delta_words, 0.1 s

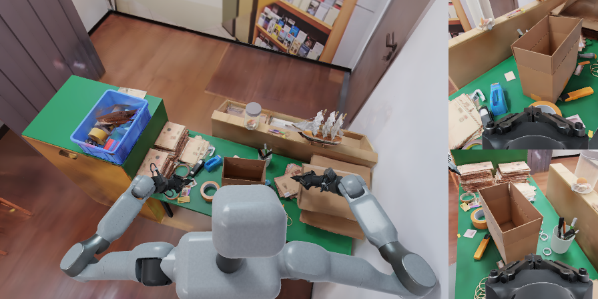R 335 1205 564, -59 68 43, 56 -3 82, 0. L -153 1268 574, 67 62 41, 44 11 -89, 0. Camera 1485, 1 86 51, 100 -1 0

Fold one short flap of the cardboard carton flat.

R left 8 down 8 away 8 ccw 2 L right 10 down 1 away 11 cw 3
